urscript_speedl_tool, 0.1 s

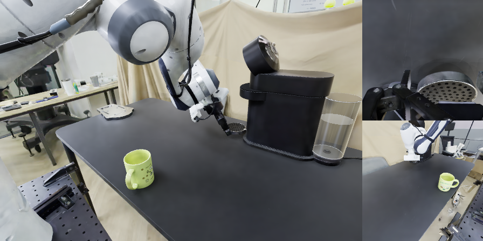R 178 419 772, 44 90 1, -4 0 100, 84. Camera 446, -3 42 91, 100 7 0

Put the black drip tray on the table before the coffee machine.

speedl(in_tool([-0.028, -0.001, 0.019, 0.00, 0.00, 0.00]), a=5)
rq_move(0)
